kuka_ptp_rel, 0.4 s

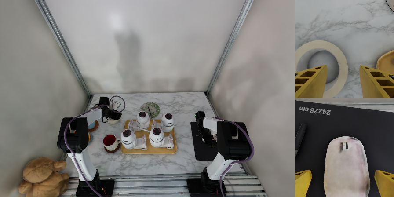R joints -4 98 50 -36 35 82, 274 -426 29, 2 -58 -81, -100 -3 0, 88. L joints -1 108 70 -20 13 21, 459 253 72, 51 -24 -82, -42 -91 0, 44. Camera -116 -2 841, 69 1 -72, -1 -100 -2

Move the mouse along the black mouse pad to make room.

R: PTP_REL {A1 -0.22, A2 0.58, A3 -0.60, A4 1.54, A5 0.65, A6 0.01}
R: GRIP(87.5)
L: PTP_REL {A1 0.02, A2 -0.80, A3 0.59, A4 -1.32, A5 0.01, A6 0.01}
L: GRIP(45.2)
